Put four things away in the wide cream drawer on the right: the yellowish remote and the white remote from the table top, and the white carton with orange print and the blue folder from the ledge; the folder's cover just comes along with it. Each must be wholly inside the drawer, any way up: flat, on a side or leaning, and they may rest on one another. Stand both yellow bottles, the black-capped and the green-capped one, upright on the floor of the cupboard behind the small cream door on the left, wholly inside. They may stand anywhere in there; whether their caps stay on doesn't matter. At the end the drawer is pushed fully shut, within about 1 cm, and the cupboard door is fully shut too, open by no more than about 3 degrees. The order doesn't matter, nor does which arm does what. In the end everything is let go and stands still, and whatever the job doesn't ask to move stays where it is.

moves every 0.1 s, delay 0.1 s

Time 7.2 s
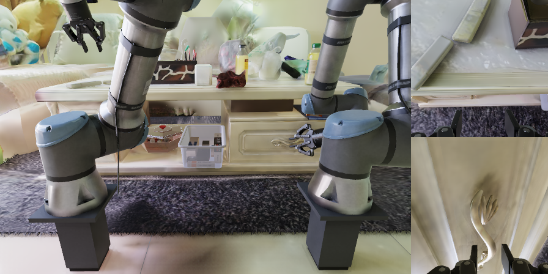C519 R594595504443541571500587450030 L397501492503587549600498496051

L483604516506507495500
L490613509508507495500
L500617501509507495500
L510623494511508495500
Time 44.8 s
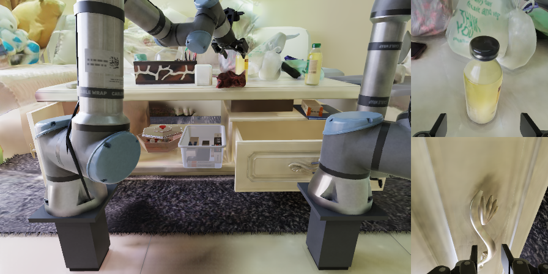C519 R594596442443541571500586450030 L535507531541559569586500449081

L531522550
L520515534
L511508519
L506504510
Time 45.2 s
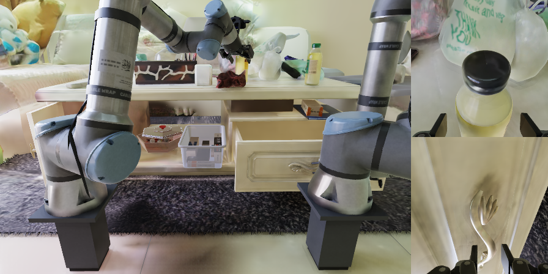C519 R594596442443541571500586450030 L543512543541559569586500449081

L503501505
L501500503
hold
hold
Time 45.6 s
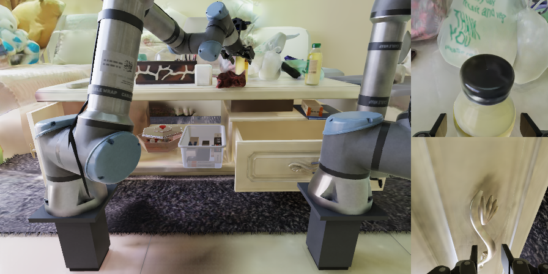C519 R594596442443541571500586450030 L544513545541559569586500449081

hold
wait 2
L500500500500500500460
L500499500500500500460
L500499499500500500460
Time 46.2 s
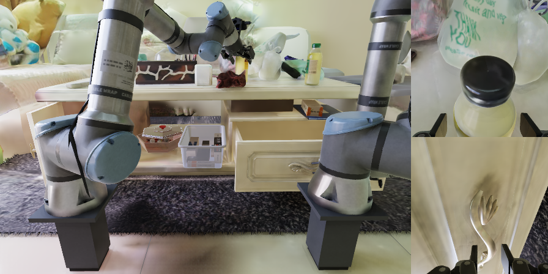C519 R594596442443541571500586450030 L544513545541559570586500449081

hold
L500499499500500500460
L500499499500500500460
L500499500500500500460
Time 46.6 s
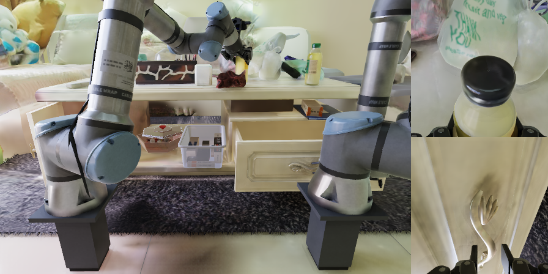C519 R594596442443541571500586450030 L544513545541559570586500449056

L500500500500500500460
L500470500501500500460
L499414498504500498490
L497385495505500497490
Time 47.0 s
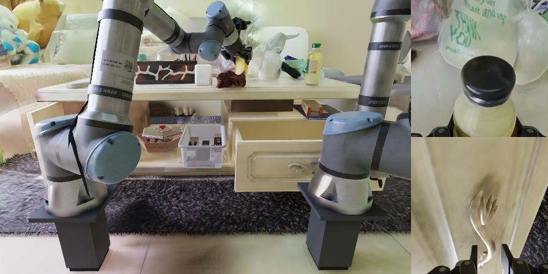C519 R594596442443541571500586450030 L544511545541559570586500449056

L498397495505500497490
L498426495504500498490
L498457497
L499478498
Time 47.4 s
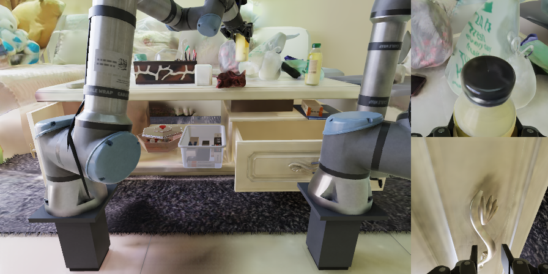C519 R594596442443541571500586450030 L543488544542555572586500449056

L500489499
L500494500
L500497500
hold
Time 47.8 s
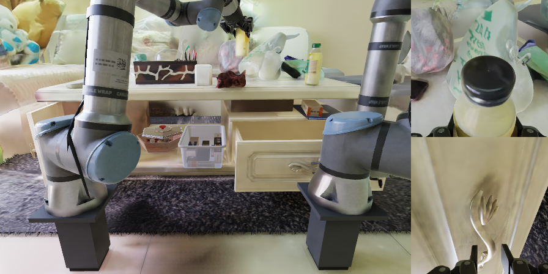C519 R594596442443541571500586450030 L543484544542555572586500449056

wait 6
L500502500
hold
hold
hold
L497500497
L488497486499499500490
L474493470499497500490
L458489450499496500490
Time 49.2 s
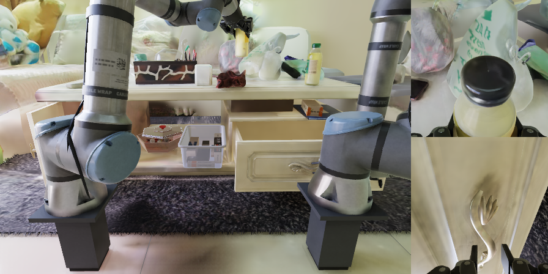C519 R594596442443541571500586450030 L542484543542555572586500449056

L441489430499494500490
L426494412499493500490
L415502398499491500490
L431504418499493500490
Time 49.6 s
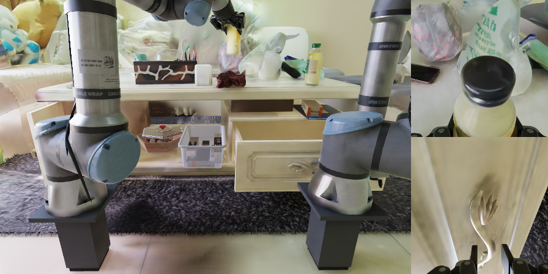C519 R594596442443541571500586450030 L530481528539555573588500453056

L427514412499492501490
L424525407499492501490
L418537399499492501490
L435532420500493500490
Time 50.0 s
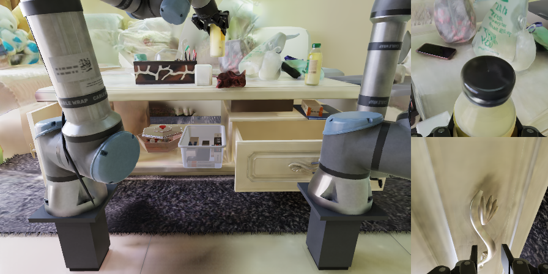C519 R594596442443541571500586450030 L514483509535556575591500458056

L436540421500493500490
L440545426500493500490
L442549429500494500490
L449547438500494500490
